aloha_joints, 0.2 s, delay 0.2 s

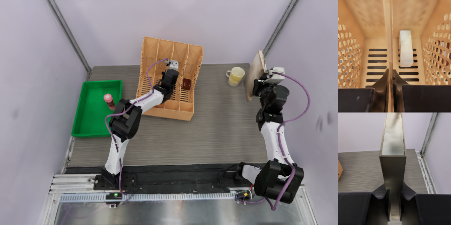R joints -16 65 46 15 -11 -1, 390 -383 294, 99 -9 -5, -9 -100 1, 10. L joints -34 126 96 3 -30 -4, 541 37 133, 92 -2 -40, -9 -98 -16, 2. Camera -168 37 972, 50 0 -86, -2 -100 -1
[-0.595, 2.199, 1.668, 0.056, -0.517, -0.074, 0.02, -0.282, 1.126, 0.807, 0.259, -0.190, -0.016, 0.11]

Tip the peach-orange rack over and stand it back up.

[-0.659, 1.962, 1.477, 0.097, -0.577, 0.070, 0.00, -0.282, 1.126, 0.807, 0.258, -0.190, -0.016, 0.00]
